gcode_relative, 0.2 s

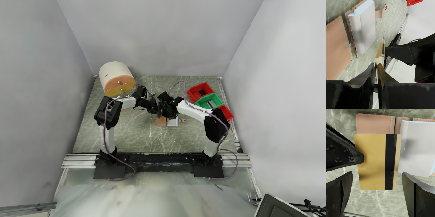R 275 -33 85, 36 18 -92, -1 -98 -19, 72. L 312 -3 85, -3 -90 -44, 0 -44 90, 1. Camera -188 9 956, 52 -3 -85, -1 -100 3

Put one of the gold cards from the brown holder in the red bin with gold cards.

T1 G91 G1 X-0.7 Y-0.2 Z-0.6 A-0.3 B0.2 C0.1 S71.8
T2 G91 G1 X0.0 Y0.0 Z0.0 A0.0 B0.0 C0.0 S0.0
